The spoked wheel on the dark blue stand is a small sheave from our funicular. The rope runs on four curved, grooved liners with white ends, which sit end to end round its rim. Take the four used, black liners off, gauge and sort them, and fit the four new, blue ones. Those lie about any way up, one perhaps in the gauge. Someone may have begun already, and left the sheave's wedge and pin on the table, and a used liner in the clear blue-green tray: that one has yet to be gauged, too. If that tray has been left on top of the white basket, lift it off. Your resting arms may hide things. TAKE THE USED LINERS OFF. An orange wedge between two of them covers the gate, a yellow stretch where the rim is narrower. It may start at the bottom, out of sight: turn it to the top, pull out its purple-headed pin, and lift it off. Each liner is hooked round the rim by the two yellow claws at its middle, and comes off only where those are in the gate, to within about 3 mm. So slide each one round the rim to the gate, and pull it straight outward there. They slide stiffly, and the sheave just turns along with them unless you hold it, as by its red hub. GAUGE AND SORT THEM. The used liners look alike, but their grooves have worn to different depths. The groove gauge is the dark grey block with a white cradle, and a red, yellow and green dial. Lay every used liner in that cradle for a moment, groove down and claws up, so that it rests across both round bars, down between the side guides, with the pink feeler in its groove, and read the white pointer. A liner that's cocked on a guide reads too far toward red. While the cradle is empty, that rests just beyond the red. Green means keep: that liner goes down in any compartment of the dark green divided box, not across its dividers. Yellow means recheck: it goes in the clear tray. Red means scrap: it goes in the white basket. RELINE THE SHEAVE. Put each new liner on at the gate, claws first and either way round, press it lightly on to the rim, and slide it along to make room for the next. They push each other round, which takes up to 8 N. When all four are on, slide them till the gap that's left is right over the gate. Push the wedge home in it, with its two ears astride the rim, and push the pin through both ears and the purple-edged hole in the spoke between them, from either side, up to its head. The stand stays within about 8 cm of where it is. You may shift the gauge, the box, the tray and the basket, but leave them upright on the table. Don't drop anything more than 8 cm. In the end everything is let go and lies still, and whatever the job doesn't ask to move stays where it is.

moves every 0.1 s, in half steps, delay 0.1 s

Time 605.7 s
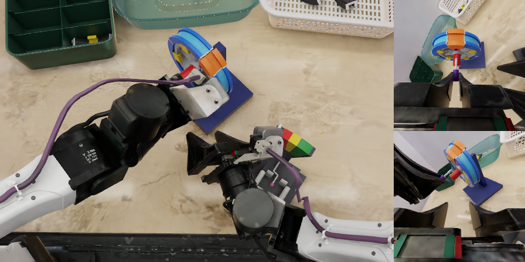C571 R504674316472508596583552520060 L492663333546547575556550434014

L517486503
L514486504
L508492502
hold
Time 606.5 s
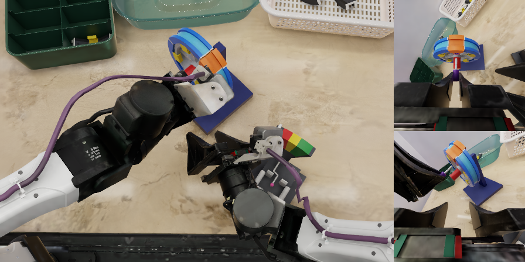C571 R504674316472508596583552520060 L494662333547546575556550434014

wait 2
L502500501
L505500503501500498490
L509498505
L511498509
L513494510
L509492508
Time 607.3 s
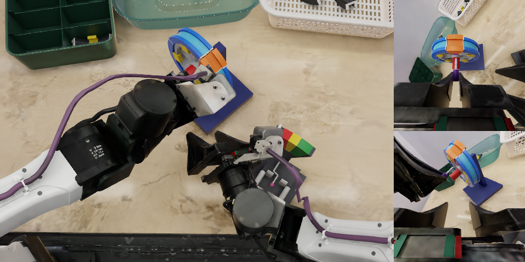C571 R504674316472508596583552520060 L495663333547547575556550434014

L509490505
L507488504
L507488504
L504490505
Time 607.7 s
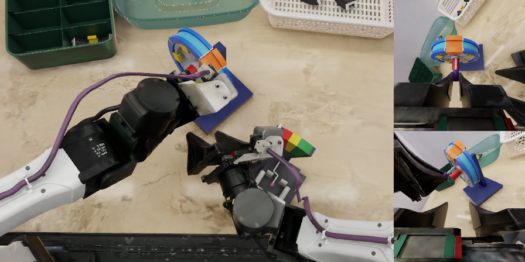C571 R504674316472508596583552520060 L495663334547547575556550434014

L504490505
L505490503
L505492503
L503492502
L503494502
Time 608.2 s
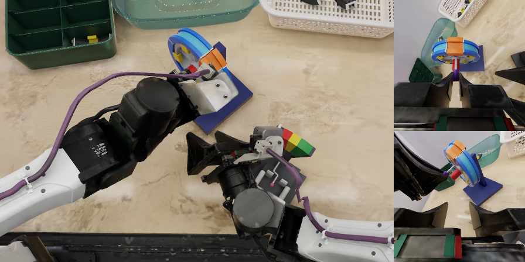C571 R504674316472508596583552520060 L496662334547546575556550434014

L502498501
hold
hold
hold
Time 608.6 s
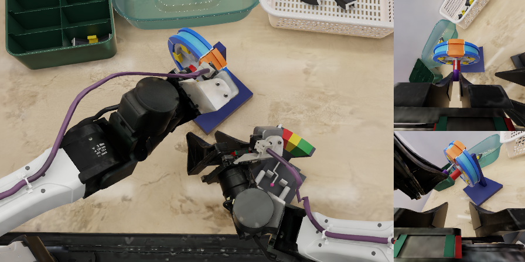C571 R504674316472508596583552520060 L496661334548545576557550434014

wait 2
L499502502
L501502505
L504500509
L506500510
L506498513
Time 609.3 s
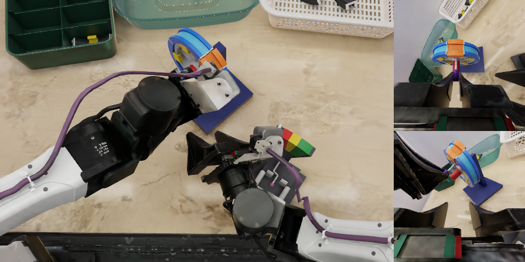C571 R504674316472508596583552520060 L497662335547546575557550434014

L505498512
L505496512
L503498506
L500500504
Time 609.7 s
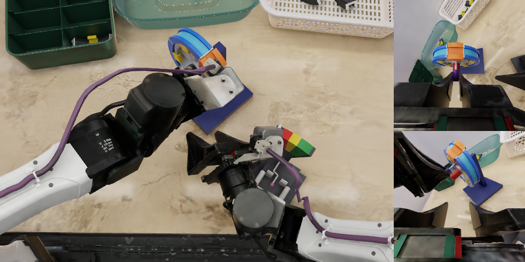C571 R504674316472508596583552520060 L498662336547545575557550434014

hold
L498500503
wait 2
L501500503
L502498504
L508498509
L513498514
L515500518
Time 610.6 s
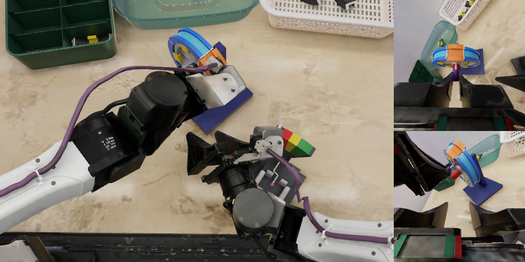C571 R504674316472508596583552520060 L499661337547545575557550434014

L515500518
L512500516
L512500516
L512500516
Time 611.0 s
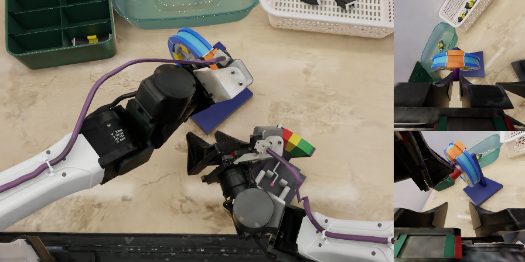C571 R504674316472508596583552520060 L502662339547546575557549434014

L510500515
L507500511
L504500509
L504500509
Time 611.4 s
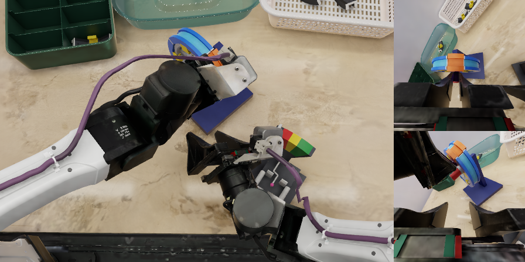C571 R504674316472508596583552520060 L503662340547546575557549434014

L504500509
L504500509
L504500509
L504500509
L504500509
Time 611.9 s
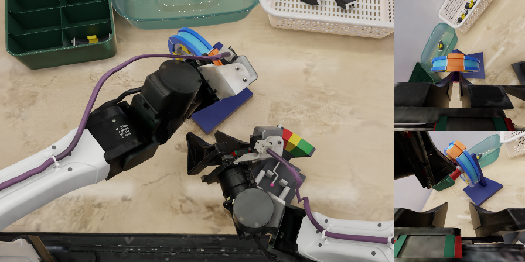C571 R504674316472508596583552520060 L503662340547546575557549434014

L504500509
L504500509
L504500509
L504500509
L504500509
L504500509
L504500509
L503500506
L501500503
L492502493
L484502484
L472504472502500501490
L461504464
L453504454
L448506454498500503490
L446508453
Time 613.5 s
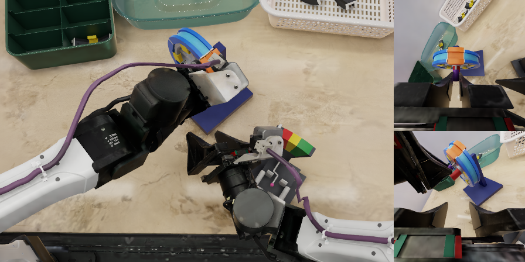C571 R504674316472508596583552520060 L500661337548545575557549434014

L449510452497500505490
L459516460496498507490
L462520462496500507490
L466526462493502508490
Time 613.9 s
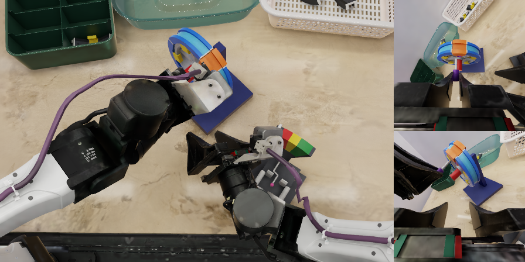C571 R504674316472508596583552520060 L495658333549542576558549435014

L468532463493502508490
L477528475496502507490
L486528488497502505490
L491532492496502507490
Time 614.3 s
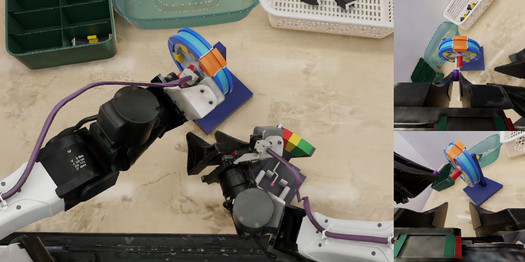C571 R504674316472508596583552520060 L492658331549542576559549436014

L493534496496502507490
L497536498496502507490
L496540502495502509490
L493538500495502509490
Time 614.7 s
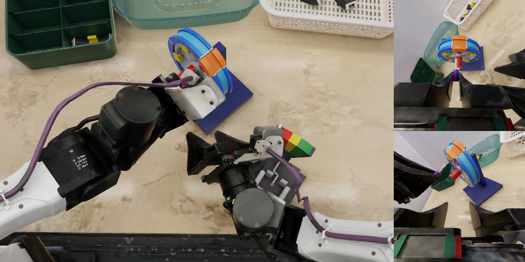C571 R504674316472508596583552520060 L493659331549542576558549435014

L491534499495502509490
L490528497496500507490
L491526495496500507490
L490524494497500505490
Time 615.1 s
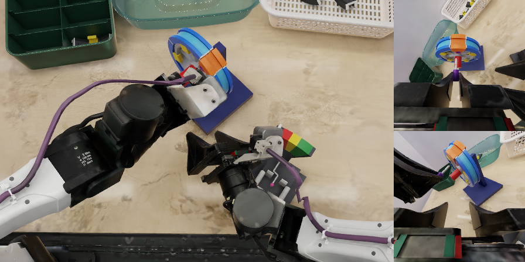C571 R504674316472508596583552520060 L493661332549543576558549435014

L490522494497502505490
L490520494497502505490
L490522494497502505490
L490520494497502505490
L492516493
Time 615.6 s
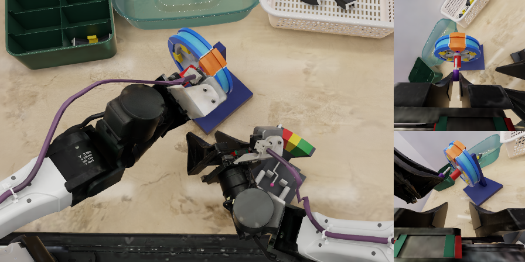C571 R504674316472508596583552520060 L493661332549544576558549435014

L495504497
L497498498
L497496498
L497496498
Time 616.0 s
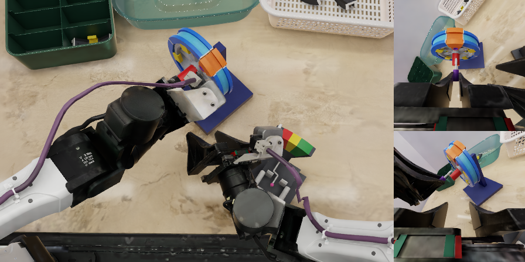C571 R504674316472508596583552520060 L492664332548546575556549434014

hold
hold
L498504499
L498504499
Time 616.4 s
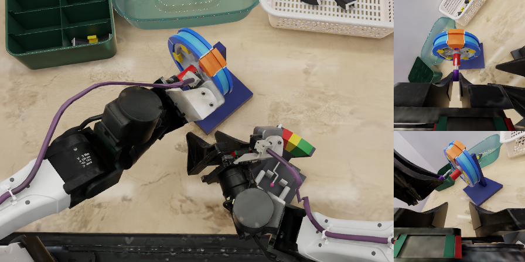C571 R504674316472508596583552520060 L492663332549545575557549434014

L498504499
L498504499
L498504499
L501504498
L504502498
L507500500
L512496503499498502490
L519492504
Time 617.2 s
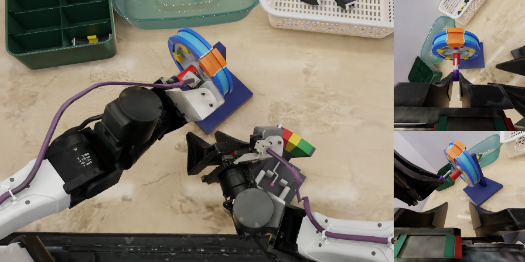C571 R504674316472508596583552520060 L491663332548546575556549434014

L524488507
L522480510
L521474508505498496490
L518476506505498496490
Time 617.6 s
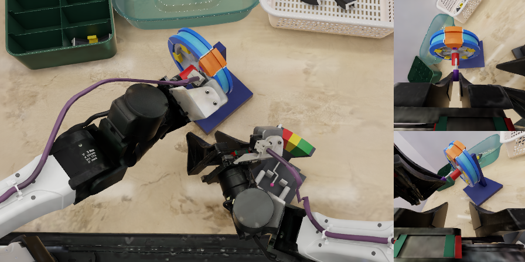C571 R504674316472508596583552520060 L492664332547548574555549433014

L516478505503498495490
L516478505503498495490
L516478505503498495490
L514482504
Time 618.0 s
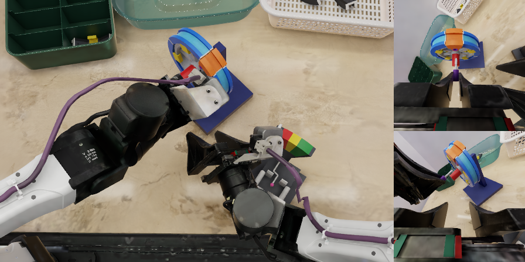C571 R504674316472508596583552520060 L493663332547547574556550433014

L509490501
hold
hold
hold
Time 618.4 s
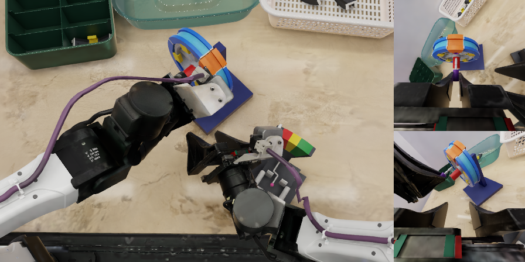C571 R504674316472508596583552520060 L494662333548546575556550434014

hold
L501498503
L502498504
L505498507
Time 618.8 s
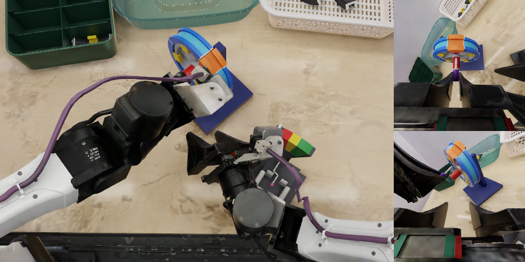C571 R504674316472508596583552520060 L494662333547546575557549434014

L507500511
L507500511
L507500511
L506498510
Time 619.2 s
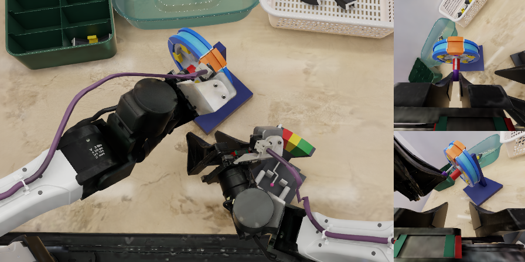C571 R504674316472508596583552520060 L495662334547546575557549434014

L502496508
L501496505
L501496505
L501494505
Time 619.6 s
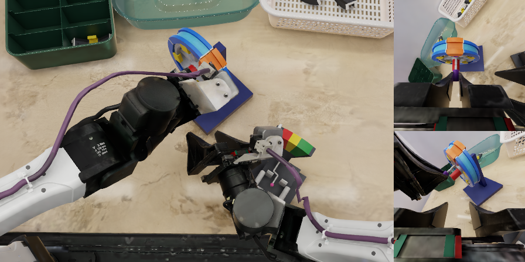C571 R504674316472508596583552520060 L496662334547547575557549434014

L501496505
L502496504
L502496504
L501496503
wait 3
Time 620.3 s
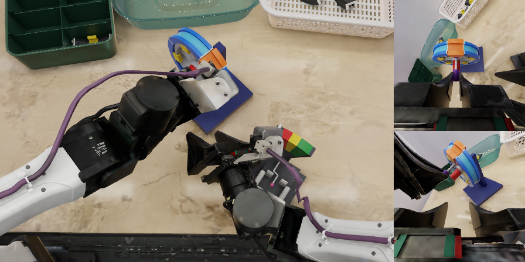C571 R504674316472508596583552520060 L496662335548546575557549434014

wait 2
L500500500
hold
L502500504
L506500506
L508500509
L512500511
L511498509
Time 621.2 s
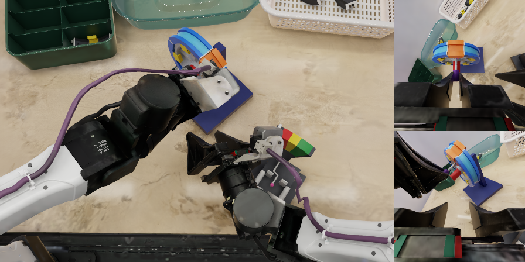C571 R504674316472508596583552520060 L497662335548546575557549434014

L508498507
L505500503
hold
hold
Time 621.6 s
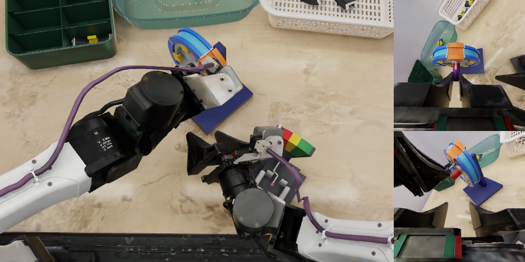C571 R504674316472508596583552520060 L498662336548546575557549434014

hold
L503498502
L502498504
L509498508
L514500512
